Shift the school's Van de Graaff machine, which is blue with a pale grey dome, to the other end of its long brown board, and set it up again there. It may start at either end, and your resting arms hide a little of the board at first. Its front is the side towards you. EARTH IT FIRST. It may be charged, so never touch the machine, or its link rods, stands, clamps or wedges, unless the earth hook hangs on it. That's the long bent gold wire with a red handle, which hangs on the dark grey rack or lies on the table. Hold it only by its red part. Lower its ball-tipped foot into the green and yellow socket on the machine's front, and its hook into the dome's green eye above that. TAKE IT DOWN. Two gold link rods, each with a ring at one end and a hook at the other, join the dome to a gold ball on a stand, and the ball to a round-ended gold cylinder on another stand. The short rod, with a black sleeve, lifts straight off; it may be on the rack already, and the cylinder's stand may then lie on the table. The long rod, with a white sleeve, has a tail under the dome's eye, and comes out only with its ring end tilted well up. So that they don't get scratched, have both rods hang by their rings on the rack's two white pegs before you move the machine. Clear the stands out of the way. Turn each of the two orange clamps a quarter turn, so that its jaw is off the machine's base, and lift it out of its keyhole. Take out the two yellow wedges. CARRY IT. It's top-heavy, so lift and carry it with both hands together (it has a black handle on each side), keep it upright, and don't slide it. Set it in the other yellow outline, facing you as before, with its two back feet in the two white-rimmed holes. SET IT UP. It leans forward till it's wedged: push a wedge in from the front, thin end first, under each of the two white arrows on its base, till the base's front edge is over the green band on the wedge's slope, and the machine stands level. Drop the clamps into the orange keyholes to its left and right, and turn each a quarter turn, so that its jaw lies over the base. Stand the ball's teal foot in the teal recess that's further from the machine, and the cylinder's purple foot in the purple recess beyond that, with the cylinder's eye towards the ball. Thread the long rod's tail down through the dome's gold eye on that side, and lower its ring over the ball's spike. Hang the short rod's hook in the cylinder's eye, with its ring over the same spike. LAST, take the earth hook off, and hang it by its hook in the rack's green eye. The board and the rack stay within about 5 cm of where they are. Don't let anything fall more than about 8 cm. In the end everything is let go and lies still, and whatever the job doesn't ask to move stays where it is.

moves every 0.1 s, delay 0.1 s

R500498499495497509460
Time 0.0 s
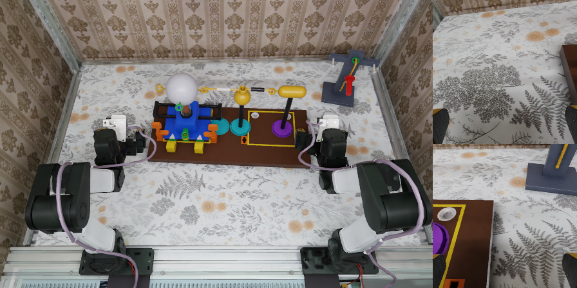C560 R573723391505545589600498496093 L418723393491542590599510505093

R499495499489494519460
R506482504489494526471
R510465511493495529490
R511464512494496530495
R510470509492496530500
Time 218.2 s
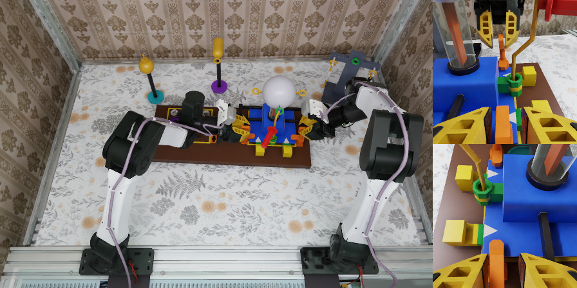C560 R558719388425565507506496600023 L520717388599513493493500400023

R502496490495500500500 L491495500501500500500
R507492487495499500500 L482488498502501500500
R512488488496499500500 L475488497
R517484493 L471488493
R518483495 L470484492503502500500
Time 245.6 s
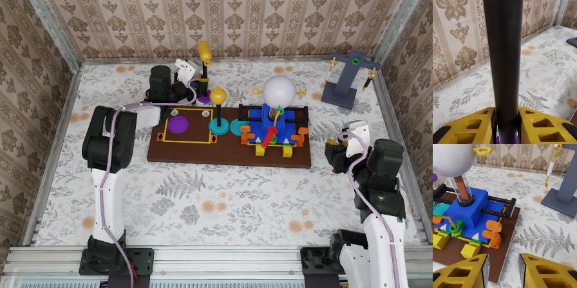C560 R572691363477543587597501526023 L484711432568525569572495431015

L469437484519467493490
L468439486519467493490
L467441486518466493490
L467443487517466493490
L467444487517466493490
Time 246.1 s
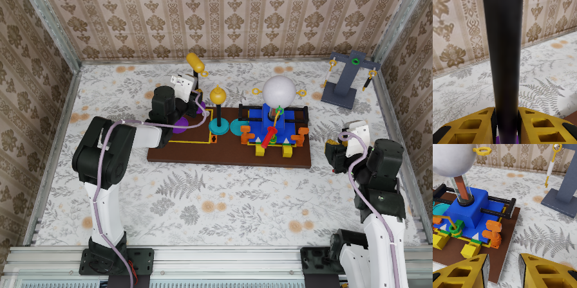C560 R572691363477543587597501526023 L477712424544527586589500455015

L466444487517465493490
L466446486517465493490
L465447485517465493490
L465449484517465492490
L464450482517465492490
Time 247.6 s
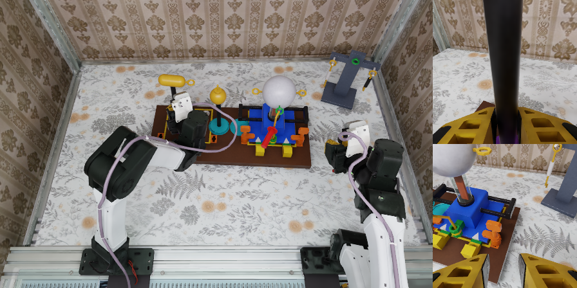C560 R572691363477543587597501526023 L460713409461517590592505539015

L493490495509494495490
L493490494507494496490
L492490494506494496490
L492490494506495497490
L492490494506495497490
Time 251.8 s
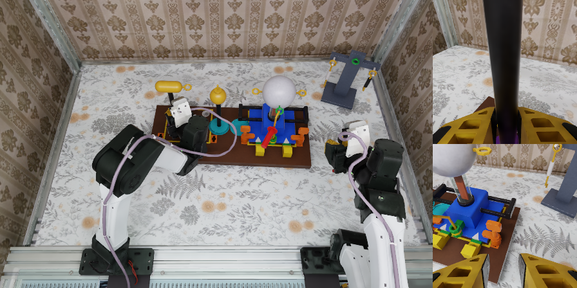C560 R572691363477543587597501526023 L458714408455513588589500545015

L500506500
L500506500
L501501497499501501490
L500497494500501500490
L500500495499501500490
L499503496498501501490
L500505496
L499504496
L499505496
L500504496
L499505496
L499504496
L499504496
L499504496
L499505496
L499504496
L500504497
L500504497
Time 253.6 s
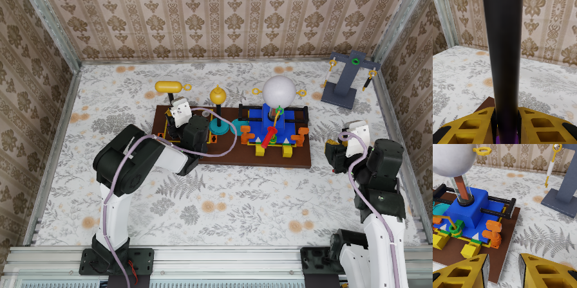C560 R572691363477543587597501526023 L458714408455512588589499546015

L500504497
L500495497
L500487497499500501490
L500486497
L500487497498500501490
L501488497
L501488498
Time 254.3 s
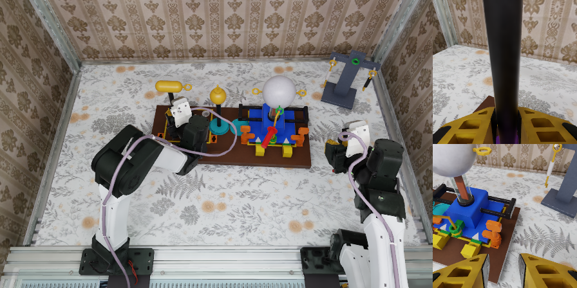C560 R572691363477543587597501526023 L458715408456514588589501545015

L500486499
L499486499
L499486499
L499486500503499499490
L498487500504498499490
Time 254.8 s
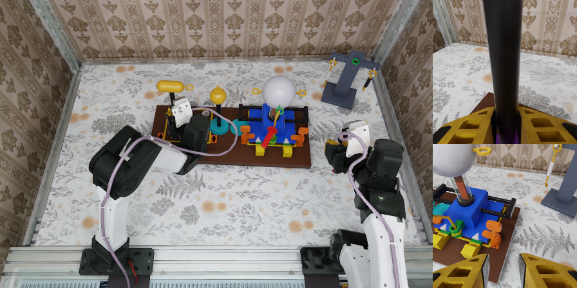C560 R572691363477543587597501526023 L459715407457517589590504543015

L499488500504498499490
L499488501505498498490
L499488501505498498490
L499488501505498497490
L499489501505499497490
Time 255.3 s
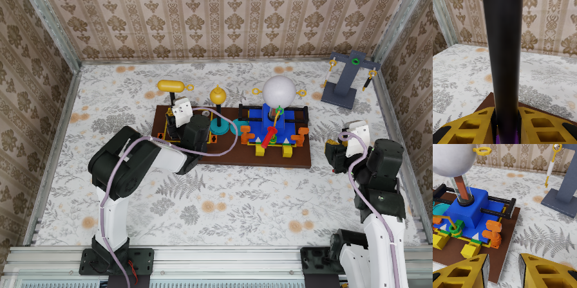C560 R572691363477543587597501526023 L459714407456517588590506544015

L500491502505499497490
L501494502503500497490
L500497501
hold
hold
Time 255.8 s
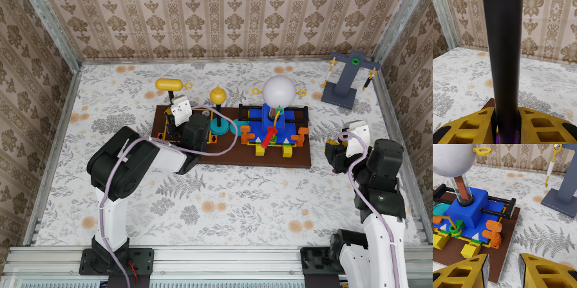C560 R572691363477543587597501526023 L458712407455514588589503545015

hold
L501502501
hold
L502504500500500498490
L503507500500500496490
L503507500500500497490
L503506500
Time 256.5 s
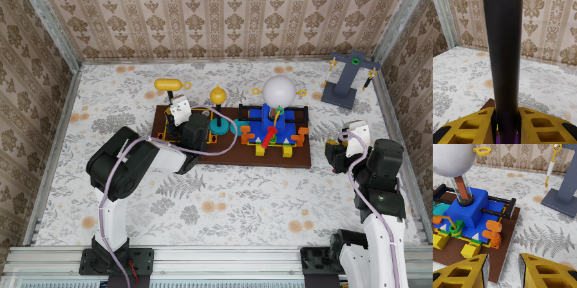C560 R572691363477543587597501526023 L458711407455514588589499545015

L503506500
L503506500
L503506500
L503506500
L502506500
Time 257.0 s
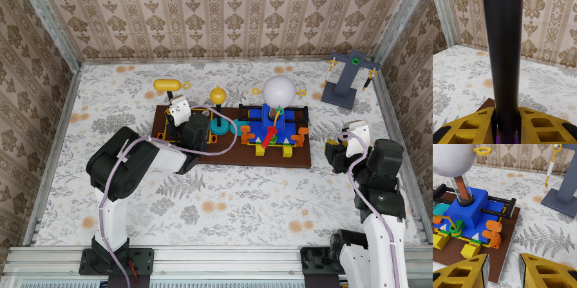C560 R572691363477543587597501526023 L459711407455514588589497545015

L502506500
L501505501
L501504501
L501504501
L501503501
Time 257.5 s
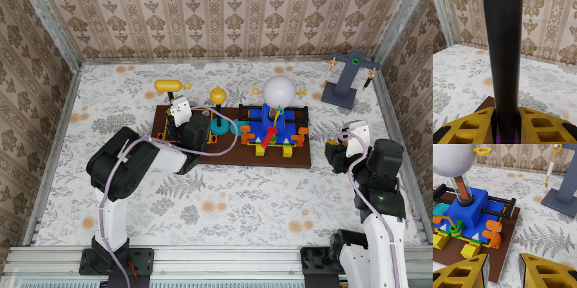C560 R572691363477543587597501526023 L459712407456515588589499545015

L501503501
L501503501
L501503501
L501502501
hold
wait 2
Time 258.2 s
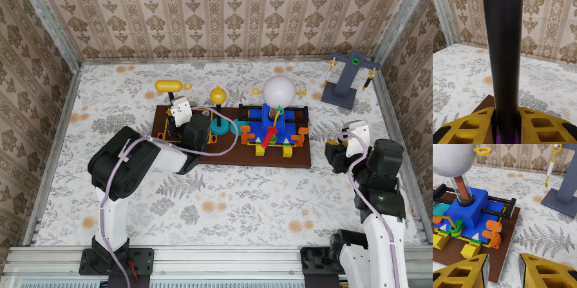C560 R572691363477543587597501526023 L459713407456515588589499545015

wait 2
L500503500
L500506499
L500507499500501499490
L500507500
L500506500
L500506500
L500506500
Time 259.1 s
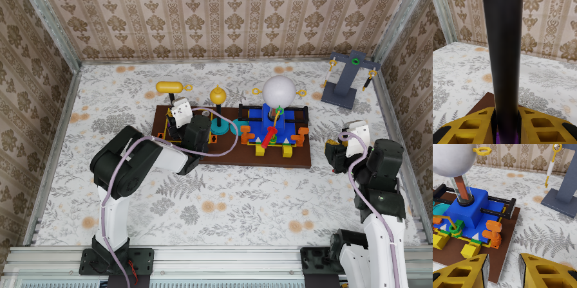C560 R572691363477543587597501526023 L459715407455515588589499545015

L500506499
L500506499
L500506499
L500506499
L500506499
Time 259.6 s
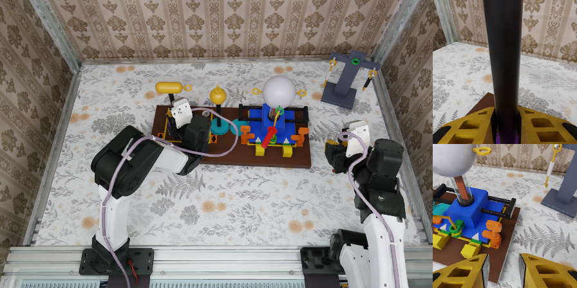C560 R572691363477543587597501526023 L459715407455515588589499546015

L500505499
L500505499
L500505499
L500505499
L500505499
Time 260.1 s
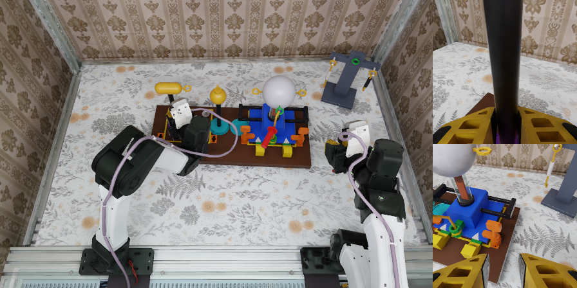C560 R572691363477543587597501526023 L459715407455514588589497546015

L500505499
L501504500
L501504500497501502490
L501504500497501502490
L501504500497501502490
L501504500497501502490
L501504500
L501504499
L501504499
R506491522510501499500 L501503500498500501530
R512481544519503498500 L501503500498500501530
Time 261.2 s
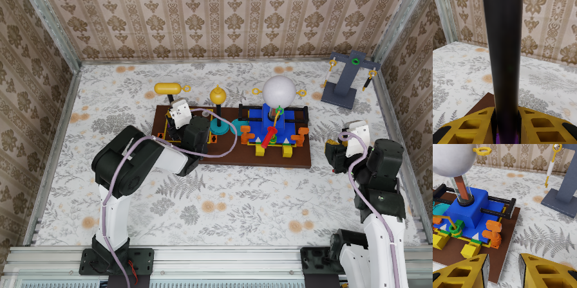C560 R572690363477542588597500526023 L459715407455514588589497545018

R515486557521504498500 L500502499499500501523
R516495560519505499500 L497495499502497500500
R517493560520506500500 L498489487503494500500
R517487561521506500500 L499485474504492500500
R517483563523506501500 L508483463502496500500
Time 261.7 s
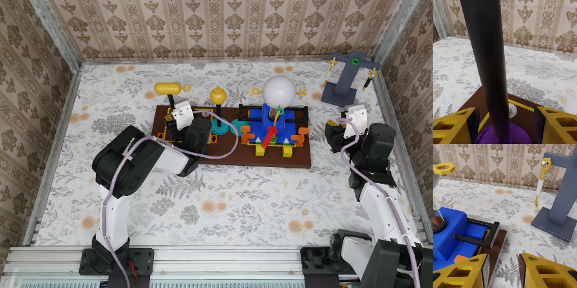C560 R577695384479532592597498523023 L461718406459518589591500542044

R517483565523507501500 L513478457502499499500
R517483567524507502500 L500469460500509499500
R517484568524507502500 L485466463497517499500
R517495566522507503500 L468471465493520501500
R516506564520507504500 L466473470491522502500
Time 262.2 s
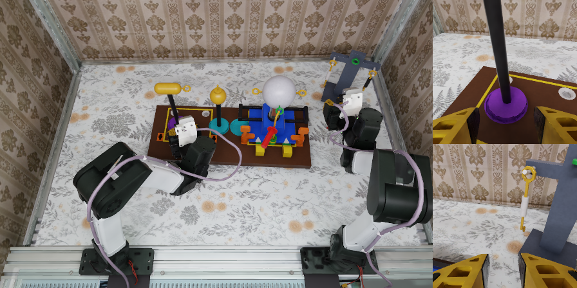C560 R582704408484520597599498517023 L464715389471524593596504529044

R513511555517507504500 L469480471489523502500
R510513546516506504500 L471488470488524503500
R507499528513505503500 L476494467486526503500
R504491515511504502500 L479498465485527504500
R503486505508503501500 L482492463487529502500
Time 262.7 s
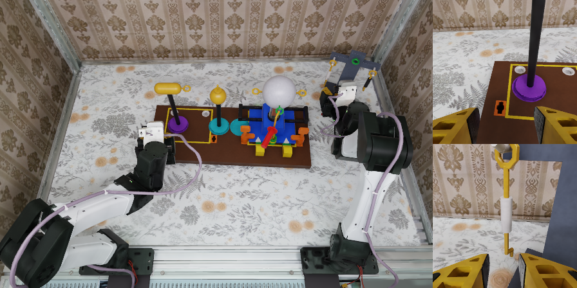C560 R586714427488508599599501512023 L450706377496535593600503503044

R502488504507503501500 L483487461489531500500
R501493504504502501500 L479481465493527500500
R501496504503502501500 L479475470497524499500
R501499503 L476470479501517500500
R501502502 L473464486504511501500
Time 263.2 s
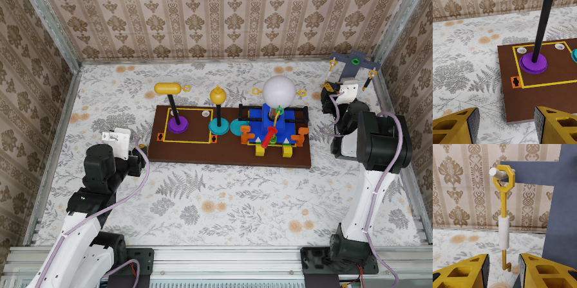C560 R586710428490501599599500510023 L434700366516545588599499483044

R501504501 L487470491506510502500
R500503500 L501476495506510502500
L510481497507509502500
L506481499507506503500
L502478501509503503500
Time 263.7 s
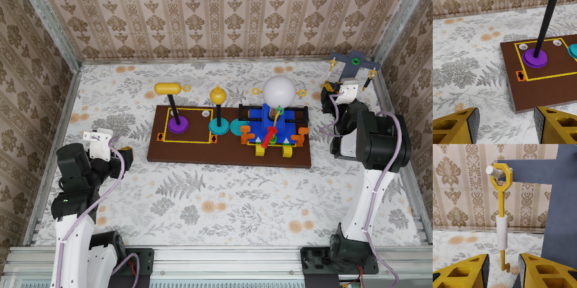C560 R587710428491501600600501509023 L428697363522547585597496477044

L501478502509502503500
L500479503508502503500
L500484503507501502500
L499490503504500501500
L499496502
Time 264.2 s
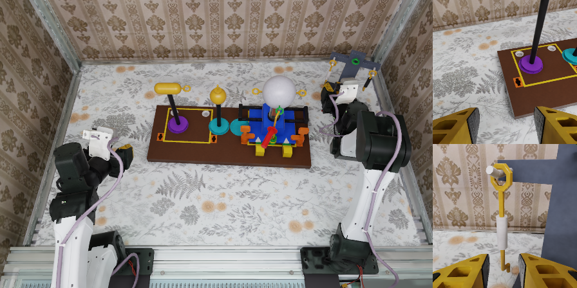C560 R587710428491501600600501509023 L430693363524543587597499474044

L499497502
L499498502
L498498501
hold
hold
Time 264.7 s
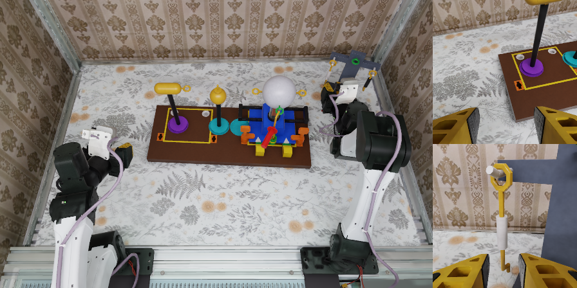C560 R587710428491501600600501509023 L429692363524542588597500474044

hold
R495505507497493501500
R491508514495486501500
R492509513495487501500
R495510513494489501500
R501511511493492501500
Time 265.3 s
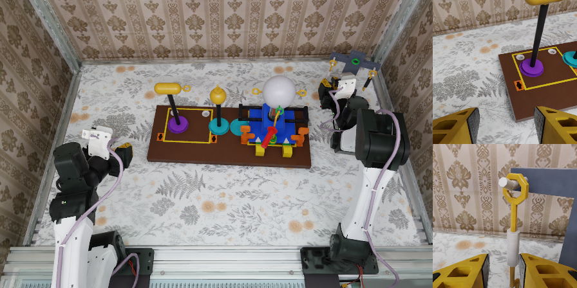C560 R584709432482500598598500518023 L429691363524542588597500474044

R505509513494494501500
R505509509495496501500
R504510506495497501500
R503510506495498501500
R504508508496499500500
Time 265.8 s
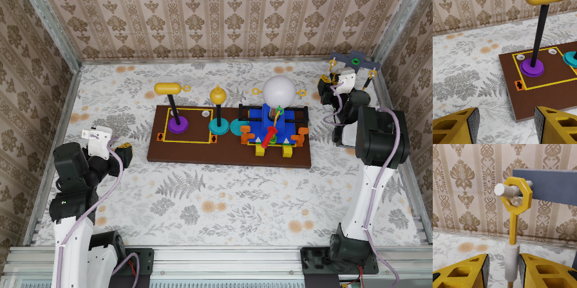C560 R584709436478501597597501522023 L429691363524542588597500474044

R503505509
R503506508497499500500
R502507507
R502509504497499500500
R502509502496499500500
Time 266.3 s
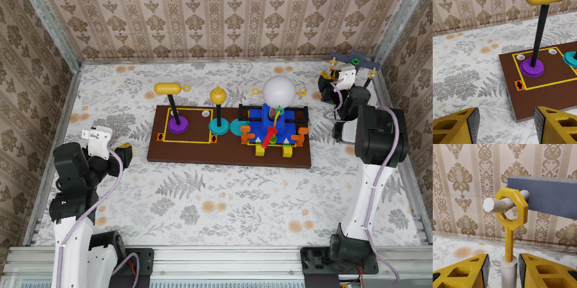C560 R584708439478500597597500522023 L429691363524542588597500474044

R503508501496499500500
R502507501497499500500
R502507501497499500500
R502507501497499500500
R501506501497499500500
R501505500
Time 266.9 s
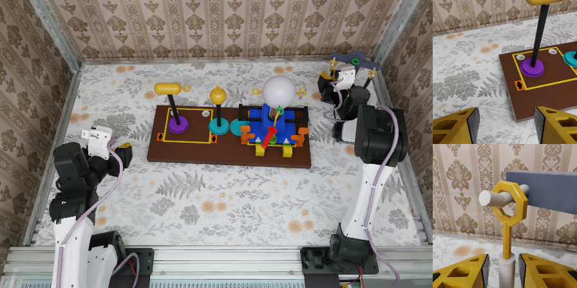C560 R584709439477501597597501523023 L429691363524542588597500474044

R501504500
R502502500
R502501500
R502499500
R502498500
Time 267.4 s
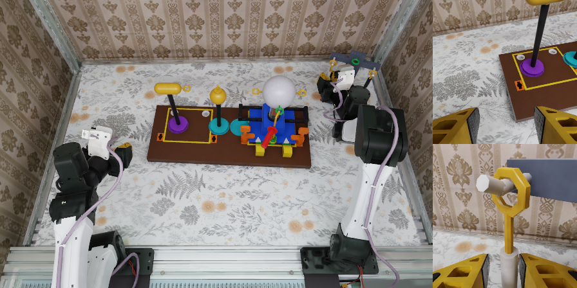C560 R584710439476503597597502523023 L429691363524542588597500474044

hold
hold
hold
R500499500500500500476
R500499500500500500476
R500500500500500500490
